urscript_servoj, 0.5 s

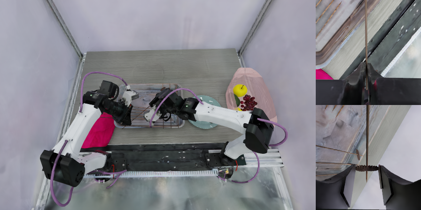R joints 56 87 64 -19 8 -81, 285 18 176, 52 53 -67, 49 45 74, 42. L joints -18 69 63 -68 32 21, 171 167 173, 6 -58 -81, -70 -60 38, 2. Camera -154 37 941, 47 -1 -88, -5 -100 -1
servoj([0.9740, 1.5179, 1.1147, -0.3335, 0.1358, -1.4091]) # right
rq_move(131) # right
servoj([-0.3150, 1.2034, 1.0951, -1.1794, 0.5606, 0.3631]) # left
rq_move(250) # left

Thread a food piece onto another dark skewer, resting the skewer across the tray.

servoj([0.9740, 1.5239, 1.1155, -0.3335, 0.1419, -1.4060]) # right
servoj([-0.3150, 1.2060, 1.0956, -1.1784, 0.5606, 0.3613]) # left
rq_move(255) # left
